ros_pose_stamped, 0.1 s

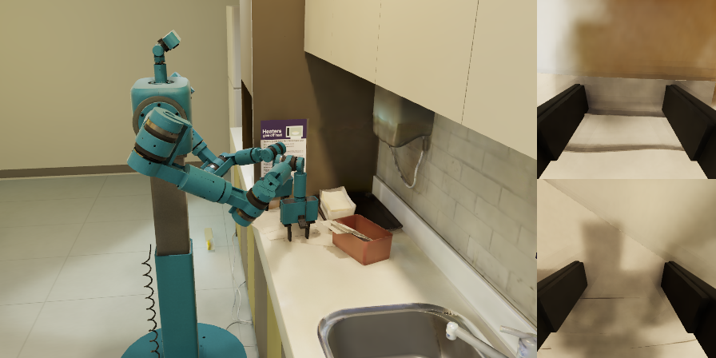R 484 -73 14, 0 2 -100, -99 -16 0, 64. L 431 212 16, -5 20 -98, 97 24 0, 61. Camera 125 -1769 884, 13 93 -34, 99 -14 0
right_pose: {position: {x: 0.4841, y: -0.0730, z: 0.0141}, orientation: {x: -0.762, y: 0.647, z: 0.007, w: 0.005}}
right_gripper: {position: 0.0639}
left_pose: {position: {x: 0.4315, y: 0.2124, z: 0.0158}, orientation: {x: -0.614, y: -0.782, z: -0.067, w: 0.081}}
left_gripper: {position: 0.0613}

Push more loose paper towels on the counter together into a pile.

right_gripper: {position: 0.0644}
left_pose: {position: {x: 0.4315, y: 0.1981, z: 0.0158}, orientation: {x: -0.616, y: -0.781, z: -0.064, w: 0.079}}
left_gripper: {position: 0.0609}
